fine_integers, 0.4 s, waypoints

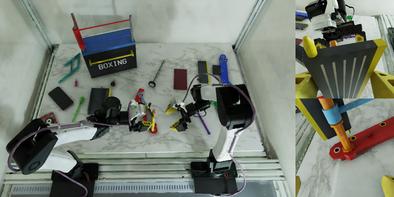R 223 -121 61, -25 86 -43, 95 13 -30, 92. L 195 -21 154, 15 -95 -28, -99 -16 1, 57. Camera -170 -5 946, 50 -1 -87, -1 -100 1
22340,-12134,6075,-15002,-14286,-5955,9217,19486,-2136,15409,15478,-13102,11616,5711

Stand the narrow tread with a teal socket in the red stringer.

22377,-12133,6060,-14938,-14300,-5984,9288,19784,-2156,14436,15578,-13104,11553,1648
